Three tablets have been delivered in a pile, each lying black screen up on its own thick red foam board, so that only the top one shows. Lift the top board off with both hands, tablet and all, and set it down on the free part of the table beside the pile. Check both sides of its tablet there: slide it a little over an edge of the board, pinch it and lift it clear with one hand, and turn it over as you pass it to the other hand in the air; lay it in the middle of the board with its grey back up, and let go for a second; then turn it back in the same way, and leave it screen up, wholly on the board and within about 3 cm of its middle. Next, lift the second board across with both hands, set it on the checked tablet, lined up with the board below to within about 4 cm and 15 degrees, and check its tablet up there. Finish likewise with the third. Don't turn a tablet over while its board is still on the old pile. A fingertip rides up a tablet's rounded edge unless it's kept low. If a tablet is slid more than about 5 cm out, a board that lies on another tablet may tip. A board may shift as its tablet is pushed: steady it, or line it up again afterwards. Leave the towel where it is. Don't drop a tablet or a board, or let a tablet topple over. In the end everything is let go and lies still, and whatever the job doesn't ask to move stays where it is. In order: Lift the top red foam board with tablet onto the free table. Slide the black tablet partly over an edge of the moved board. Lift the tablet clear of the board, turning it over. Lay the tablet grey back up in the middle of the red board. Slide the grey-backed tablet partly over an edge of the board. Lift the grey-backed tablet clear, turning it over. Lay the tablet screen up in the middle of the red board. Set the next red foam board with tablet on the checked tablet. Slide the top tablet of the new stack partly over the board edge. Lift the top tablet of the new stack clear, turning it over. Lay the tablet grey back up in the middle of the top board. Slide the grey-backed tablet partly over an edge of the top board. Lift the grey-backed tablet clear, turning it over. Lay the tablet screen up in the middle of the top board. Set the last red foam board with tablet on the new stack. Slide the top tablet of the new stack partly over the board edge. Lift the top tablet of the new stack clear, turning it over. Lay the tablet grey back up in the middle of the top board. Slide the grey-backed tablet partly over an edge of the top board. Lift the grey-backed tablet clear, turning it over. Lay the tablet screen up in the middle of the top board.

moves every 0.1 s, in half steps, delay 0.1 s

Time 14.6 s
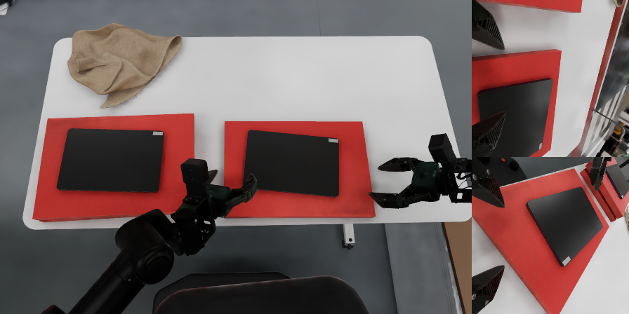C571 R591712305432571519551528582092e631617221 L507709314541560569590463478096e423658207

R495496505500500502493
R495496505
R497496505
R497496505
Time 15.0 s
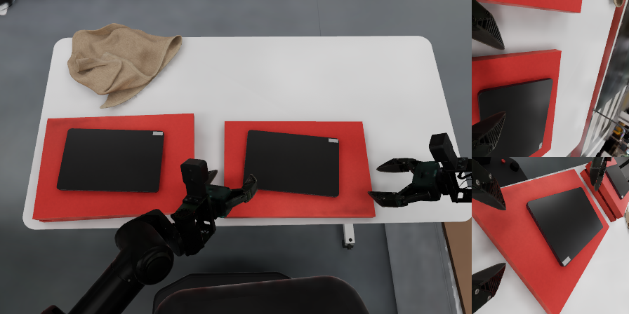C571 R591712305432571518551528581085e631617221 L507709314541560569590463478096e423658207

R497496505
R498498502
hold
hold
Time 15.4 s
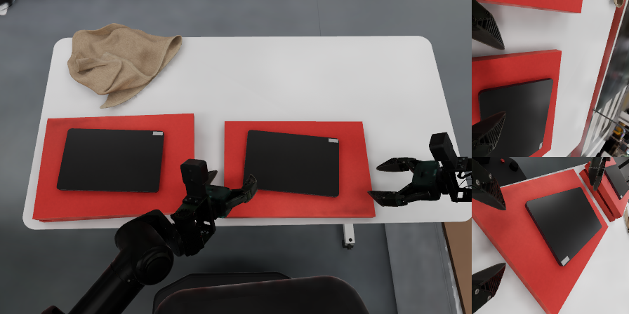C571 R591711305431570518551528582085e631617221 L507709314541560569590463478096e423658207

hold
R492496492497508507460 L507496503500504500500
R482494483496516511460 L511490506500508500500
R467492462491530523460 L526478517503518503500
R454486447487540534475 L538472522503528505500
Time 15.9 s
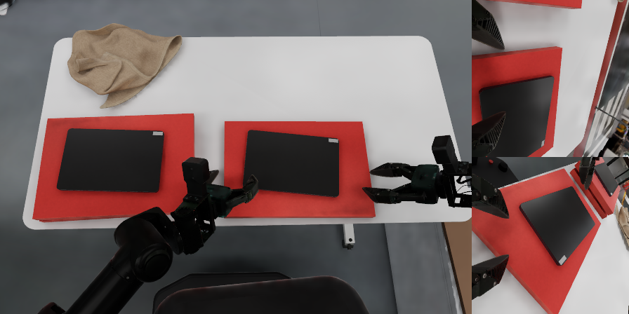C571 R587709304427563527558535573048e633614218 L509708314544561566589464473096e423658212

R450490431481546537489 L548476533505534505500
R445490426482548539500 L549486536506536507500
R442490423482548539500 L553492538504538509500
R440492421480548541500 L556492541506540509500
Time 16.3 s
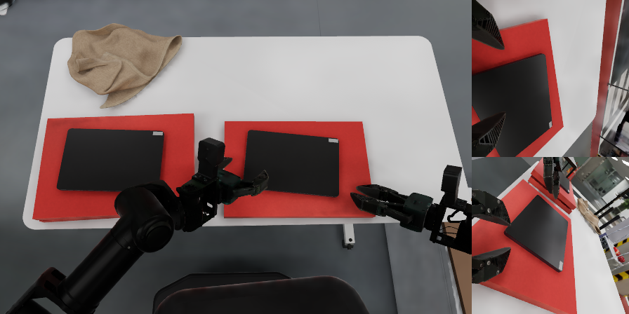C571 R578705295425547547566557549038e635608211 L518706318556562555582468453096e423657225

R438492423481548543500 L558492543506540507500
R437490428481550543500 L556496539504540507500
R438498440481550543500 L556494541506540509500
R439504456483550545500e449566386 L556494541506540509500
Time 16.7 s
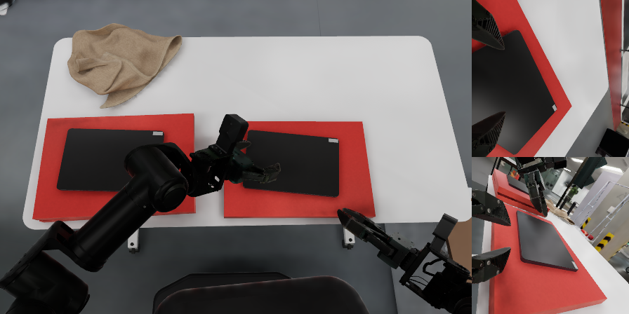C571 R567702283434532568558580518038e633609200 L529706324567564538566473430096e427651244

R442512476485554544500e427582383 L557494537504540509500
R444518488483554545500 L556496539504538509500
R443518494485554544500 L552498534506536507500
R446518497487554544500 L546504525506534507500
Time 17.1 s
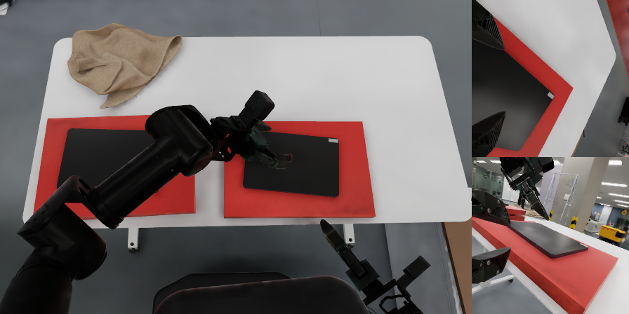C571 R555706278458524588529595488038e617625179 L542705331572567518542478412096e438641263

R449518503489542535500 L535514511504526507500
R459518511491530526500 L531518503504522507500
R478514521497516513500 L528522496501520506500
R483510524499506504500 L525520494501518506500
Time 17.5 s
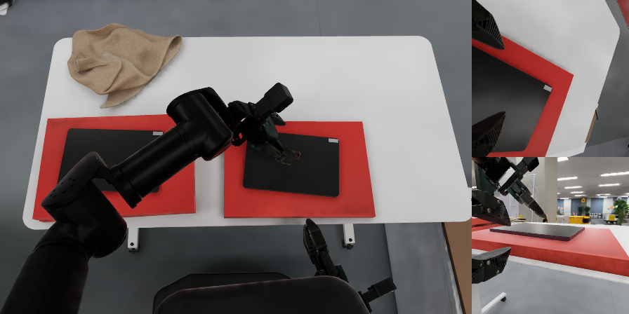C571 R547710280475523594506597478038e603635171 L549709332572569507527481406096e447635269

R493506522 L518514496503512503500
R493504516 L512508497502508502500
R495504505 L506504499e510488510
R496502501 Le506488509
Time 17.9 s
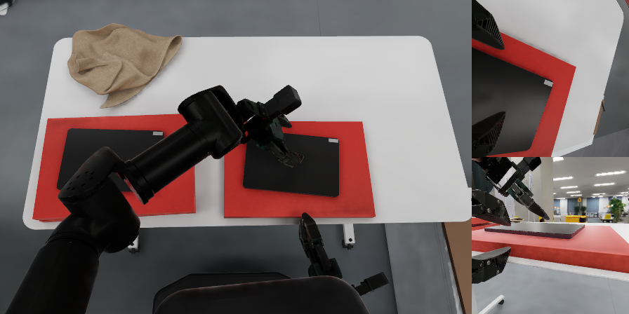C571 R546711283476523594506597478038e601638172 L551711331571570503522482404096e452634271

R496500499
hold
hold
hold
hold
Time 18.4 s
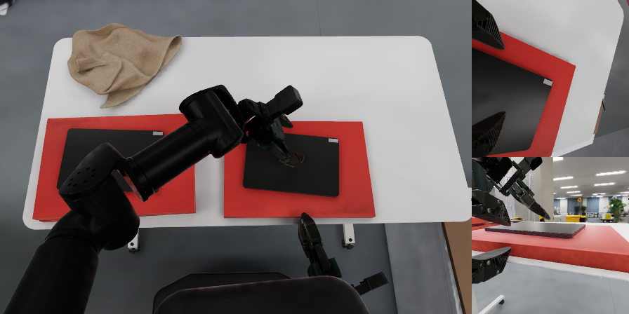C571 R546711283475523594506597478038e600638172 L551711331571570503521483404096e452633272

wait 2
L500506498
L499512496500502500500
L499516494
L501514494
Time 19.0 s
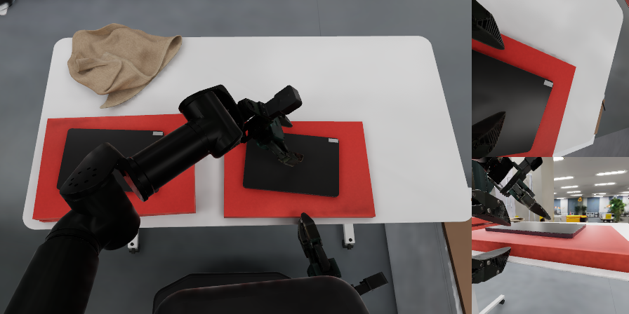C571 R546711283475523594506597478038e600638172 L551712332571570503521483404096e453633272

L501512494
L501512494
L499514494
L501512494
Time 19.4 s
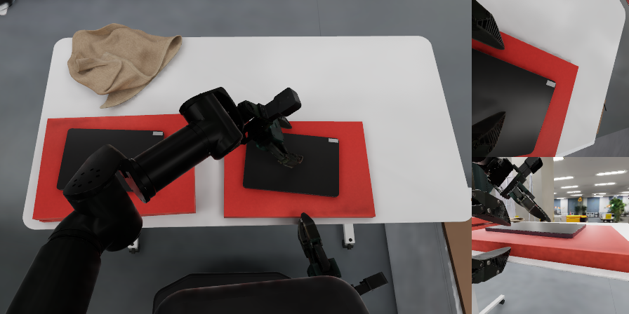C571 R546711283475523594506597478038e600638172 L551714332571570503521483404096e453633271

L501512496e505494505
L500500500
L500500500500500500500
hold
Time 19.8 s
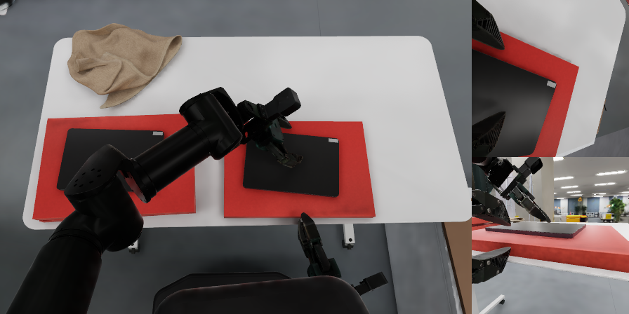C571 R546711283475523594506597478038e600638172 L551714332571570503521483404096e454633271

hold
hold
L502500479
L502504461
L500508451
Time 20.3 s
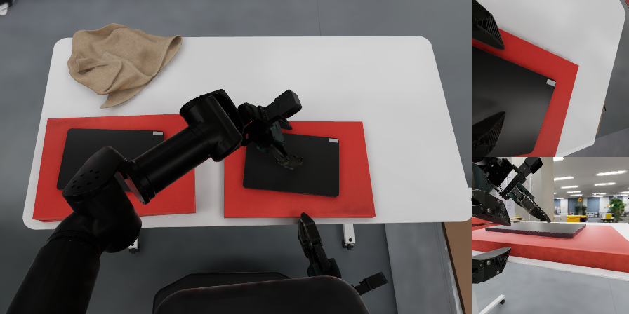C571 R546711283475523594506597478038e600638172 L552714329571570504521484404096e451634270

L498510451
L500508445
L501508440
L501506440
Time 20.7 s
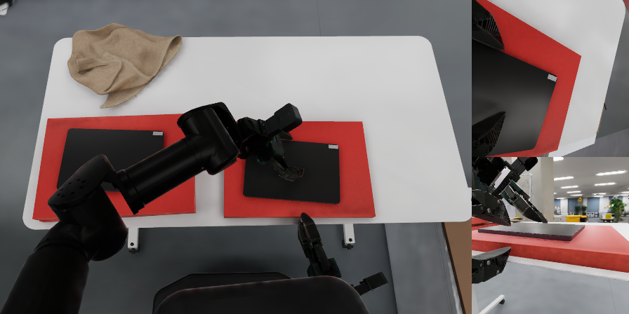C571 R546711283475523594506597478038e600638172 L551714322571570505522485404096e445637268

L499510441
L499510441
L499514437
L499516441494502501500
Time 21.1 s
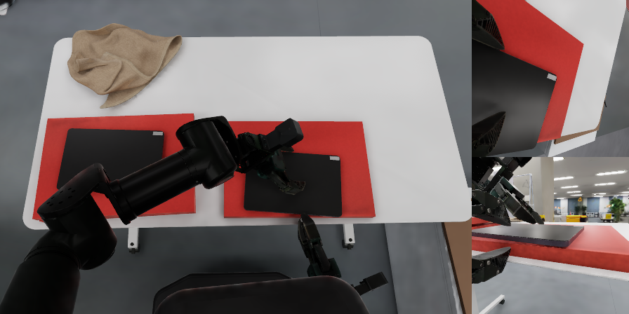C571 R546711283475523594506597478038e600638172 L551714314571570505522485403096e441640265

L499514447494502501500e486506491
L498510451494502501500
L496510462497504503500
L497510468
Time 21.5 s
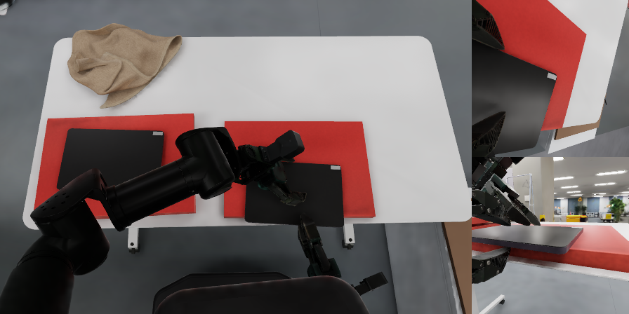C571 R546711283475523594506597478038e600638172 L552715307571570505522485404096e438641263

L499508469
L499512467
L499510467
L499510467
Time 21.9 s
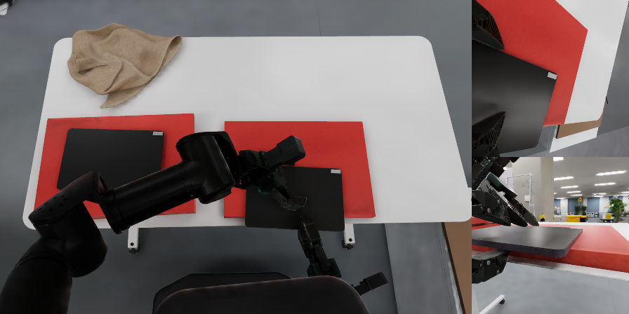C571 R546711283475523594506597478038e600638172 L552715305571570505522485403096e437642262

L499508466494502501500
L498508472494502501500
L499508478
L500508480
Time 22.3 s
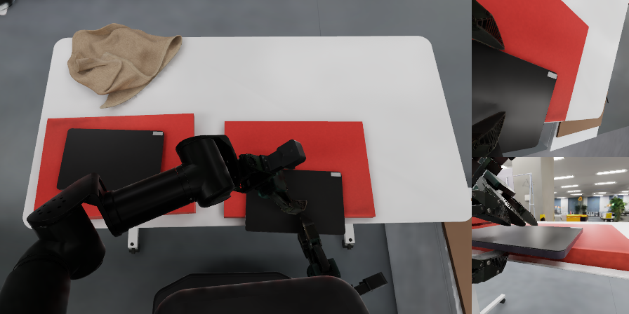C571 R546711283475523594506597477038e600638172 L552715303571570505522485404096e436642261

L500508480
L500500500500500500500
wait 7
R500500500500500500462 L494490501
R502500500500500500462 L487480505
R502500498500500500470 L466456514495496497500
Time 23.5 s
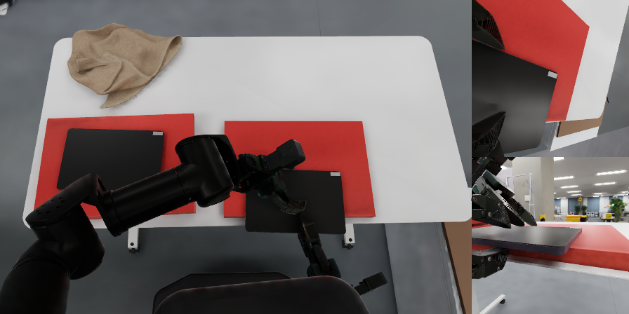C571 R546711283475522594505597478023e600638172 L551714303571571505522485404096e434642261

R501506494498500498484 L449436519490490494500
R501500494502500500484 L415432531482476485500
R501492494507500503484 L394434529475464479500
R500478492515500505487 L375448525467458479500
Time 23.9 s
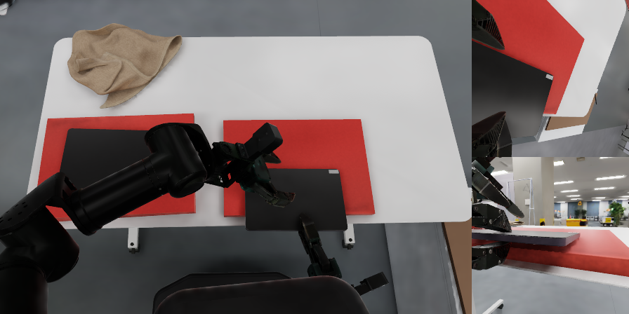C571 R546708283475518595505598482012e600638171 L539702305576565504530471409096e423640258

R500470490521498504490 L377446519464458477500
R500450500523496491491 L381450520466456477500
R502440510522492477491 L389454516467458479500e434496420
R506428519513490456491 L424464510469464482500e459502435
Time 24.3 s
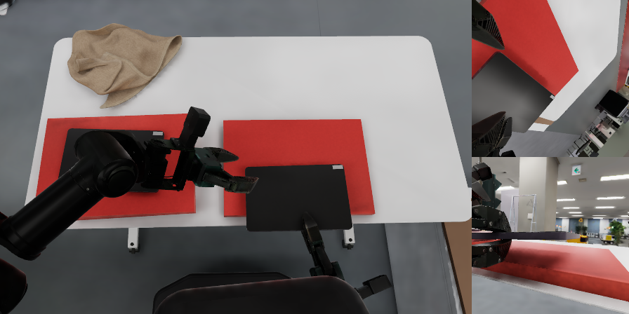C571 R546698284473504596511599499010e602636171 L513690307584552513548440436096e404639243

R509426525504488442491 L457466507474466483500
R510416527503488438491 L482470500476472485500
R510416527504488436491e561448515 L489476498479474486500
R507426525506488435491e551454520 L495474497479474486500
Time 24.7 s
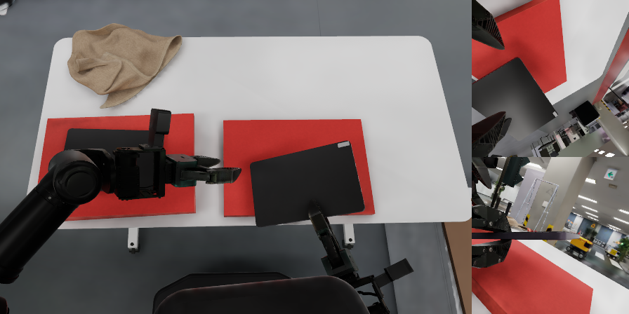C571 R548686288470515594549587501010e611630174 L508684308586546522551426457096e399639234

R506436527506488435491 L496476493479474486500
R500450529510488432491 L497476495479474486500
R496456529513488430491 L496476493479474486500
R494464530511490428491 L499476494479474486500
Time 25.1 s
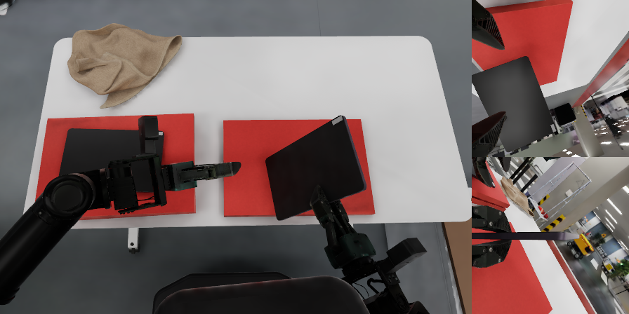C571 R550676294473526593585552510010e620623180 L508678307586541531548415479096e398641226

R495462534513490430491 L501478494479476486500
R494464536516490431491 L513484495481478486500
R494476536518490431491 L524486497481480488500
R491486535520488430491e494534536 L536490496483484489500
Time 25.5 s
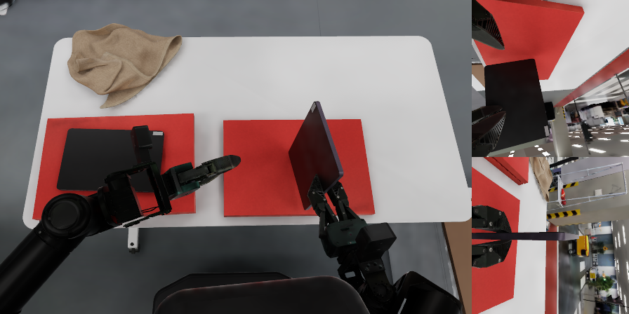C571 R549673300483532593598494520010e624624190 L510675306583538540541409503096e400644218

R493496534520490430491 L541492499488486490500
R493506532520492434491 L532498497492490492500
R488508531521492436491 L522498497495494495500
R489524527521492436491 L509500502
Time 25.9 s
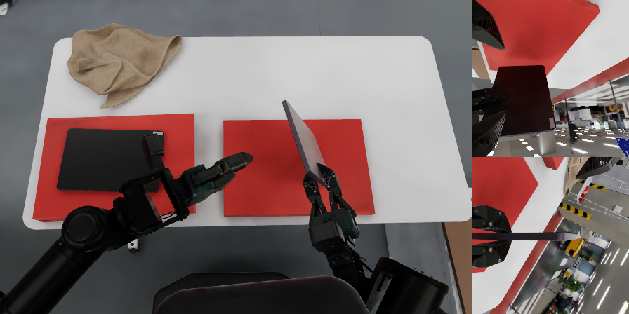C571 R549674306490527596583449523010e622631196 L516674306582537544535407512096e405648215

R489534523521492438491 L504498501
R488542521520492442491
R488542519519492445491
R491530514514494460491
